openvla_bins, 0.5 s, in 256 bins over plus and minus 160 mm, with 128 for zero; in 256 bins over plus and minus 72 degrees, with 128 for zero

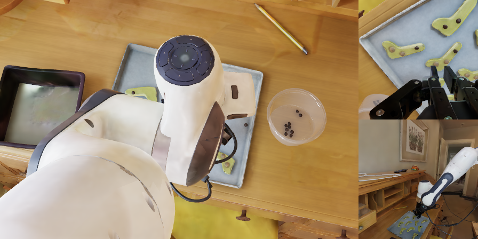R 47 13 828, 12 24 96, -75 -62 25, 12. Camera 843, 0 -36 -93

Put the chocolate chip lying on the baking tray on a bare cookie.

145 119 132 126 103 65 38
